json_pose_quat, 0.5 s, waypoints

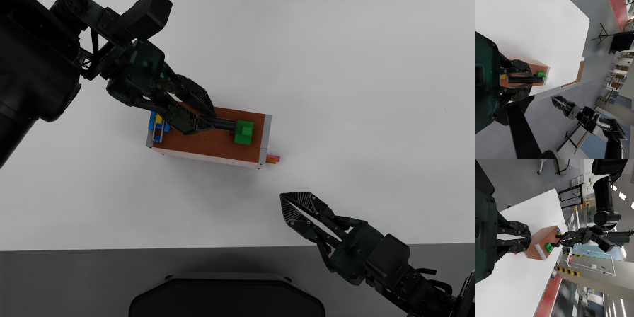R 354 -91 179, 58 69 -43, 77 -64 0, 0. L 476 39 201, -32 -72 -62, -93 13 34, 18. Camera 303 -1 843, 17 -1 -98, 2 -100 2
{"right": {"position": [0.354, -0.091, 0.179], "rotation": [0.225, -0.765, -0.357, -0.486], "gripper": 0.000}, "left": {"position": [0.476, 0.039, 0.201], "rotation": [0.411, 0.643, -0.629, 0.150], "gripper": 0.018}}

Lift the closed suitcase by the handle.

{"right": {"rotation": [0.225, -0.766, -0.357, -0.486]}, "left": {"position": [0.489, 0.037, 0.194], "rotation": [0.423, 0.653, -0.616, 0.124], "gripper": 0.000}}
